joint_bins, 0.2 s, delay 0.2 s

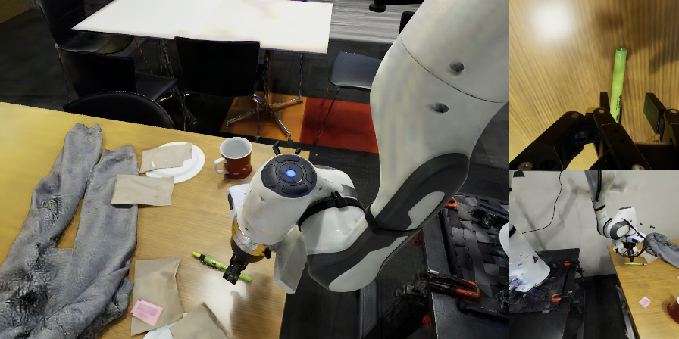R joints 26 43 -11 -122 -4 179 33, 586 140 57, 26 -5 -96, 19 98 0, 39. Camera 477 427 668, 17 -68 -72, -97 -25 1

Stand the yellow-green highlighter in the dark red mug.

128 128 128 128 129 128 127 111
